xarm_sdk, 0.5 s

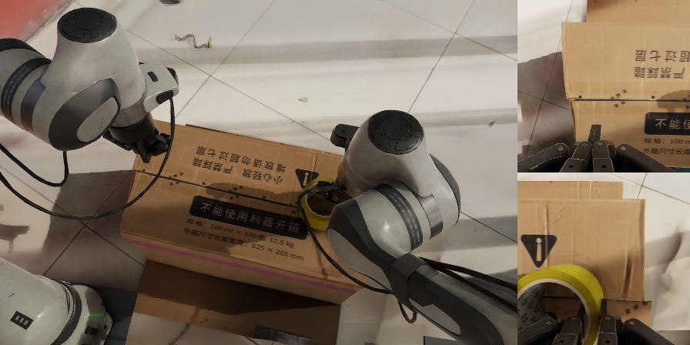R 281 -114 327, 8 0 -100, -6 -100 0, 16. L 300 287 397, -2 1 -100, -7 -100 -1, 0. Camera -38 15 1151, 40 6 -91, 15 -99 0
right.set_servo_cartesian([281.3, -113.6, 326.8, -179.9, -4.8, -3.7])
right.set_gripper_position(150)
left.set_servo_cartesian([300.4, 286.6, 396.7, -179.4, 0.9, -3.7])
left.set_gripper_position(1)

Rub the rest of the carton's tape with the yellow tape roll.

right.set_servo_cartesian([282.7, -114.7, 319.2, -180.2, -4.9, -3.5])
right.set_gripper_position(2)
left.set_servo_cartesian([300.5, 286.5, 396.7, -179.4, 1.0, -3.7])
left.set_gripper_position(4)
